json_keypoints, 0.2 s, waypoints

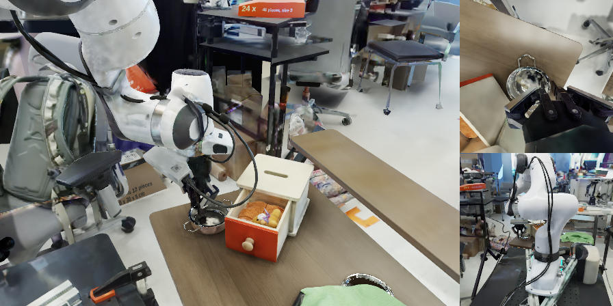R 545 307 20, 0 -1 -100, -21 98 0, 19. Camera 239 -358 601, 44 74 -50, 86 -51 0
{"arm": {"points": [545.3, 307.3, 139.9, 549.0, 287.7, 19.9, 540.8, 325.5, 19.8]}}

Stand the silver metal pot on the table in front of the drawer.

{"arm": {"points": [546.3, 307.8, 141.2, 547.9, 297.3, 21.2, 543.7, 316.9, 21.1]}}
